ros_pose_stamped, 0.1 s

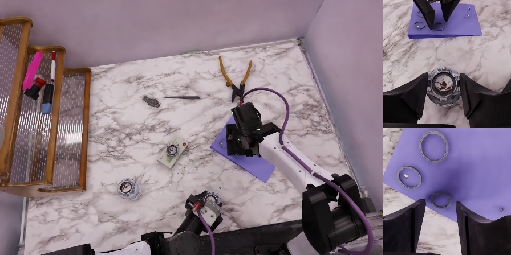R 338 -189 40, 32 6 -95, -1 -100 -6, 48. L 172 -80 91, 74 -63 -23, -65 -76 -2, 50. Camera 74 -24 891, 39 -1 -92, -6 -100 -1
right_pose: {position: {x: 0.3376, y: -0.1890, z: 0.0398}, orientation: {x: -0.986, y: 0.011, z: -0.162, w: 0.031}}
right_gripper: {position: 0.0482}
left_pose: {position: {x: 0.1724, y: -0.0798, z: 0.0908}, orientation: {x: 0.733, y: -0.278, z: 0.585, w: 0.210}}
left_gripper: {position: 0.0496}

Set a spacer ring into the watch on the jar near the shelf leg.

right_pose: {position: {x: 0.3371, y: -0.1881, z: 0.0319}, orientation: {x: -0.987, y: -0.002, z: -0.158, w: 0.035}}
right_gripper: {position: 0.0480}
left_pose: {position: {x: 0.1725, y: -0.0811, z: 0.0901}, orientation: {x: 0.731, y: -0.273, z: 0.588, w: 0.213}}
left_gripper: {position: 0.0076}
